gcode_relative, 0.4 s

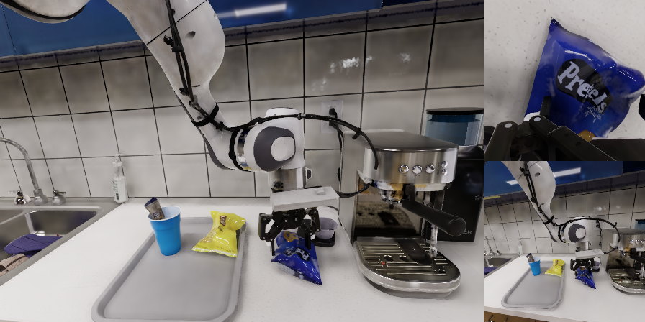R 513 -321 41, -9 -4 -99, -36 93 0, 87. Camera -3 -337 414, 94 22 -25, 21 -97 -7

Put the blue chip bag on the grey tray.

G91 G1 X0.8 Y-0.5 Z0.2 A0.0 B0.0 C0.0 S86.8
